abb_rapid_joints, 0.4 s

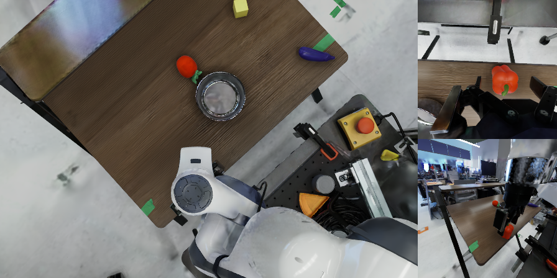R joints 19 22 1 -143 -3 164 19, 426 170 45, -1 0 -100, -8 100 0, 88. Camera 457 107 1414, 3 -2 -100, -65 -76 0
MoveAbsJ [19.4,21.6,1.4,-143.2,-2.9,164.2,19.4], vmax, fine, tool0;
g_MoveTo 88.1;

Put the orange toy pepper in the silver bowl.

MoveAbsJ [20.1,22.7,0.7,-142.9,-3.8,165.1,19.9], vmax, fine, tool0;
